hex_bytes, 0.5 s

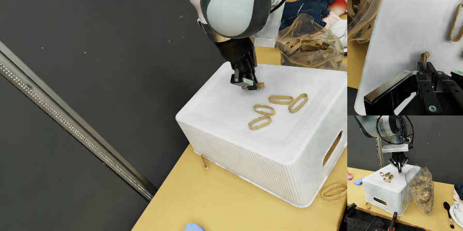R 21 392 504, 5 100 8, -44 10 -89, 11. Camera 573, -31 59 75, 89 46 0

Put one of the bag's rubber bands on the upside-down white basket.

8008097FE800800800FFF
